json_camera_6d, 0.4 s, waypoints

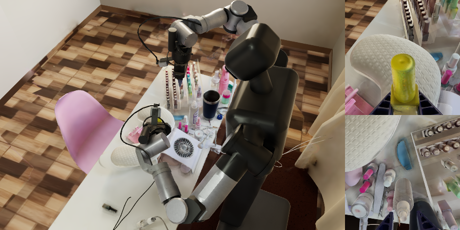R 38 -156 1363, -9 65 76, 21 -73 65, 27. L -62 34 1298, 6 -36 93, 100 4 -4, 25. Camera 1217, 0 -64 -76
{"right": {"position": [0.038, -0.156, 1.363], "rotation": [-0.975, -0.213, 0.069, 0.206, -0.733, 0.649], "gripper": 0.027}, "left": {"position": [-0.062, 0.034, 1.298], "rotation": [0.023, -0.933, -0.359, 0.998, 0.041, -0.045], "gripper": 0.025}}

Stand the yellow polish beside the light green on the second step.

{"right": {"position": [-0.005, -0.144, 1.334], "rotation": [-0.899, 0.114, -0.423, -0.403, -0.596, 0.695], "gripper": 0.032}, "left": {"position": [-0.083, -0.041, 1.337], "rotation": [0.094, -0.915, -0.392, 0.978, 0.158, -0.136], "gripper": 0.000}}
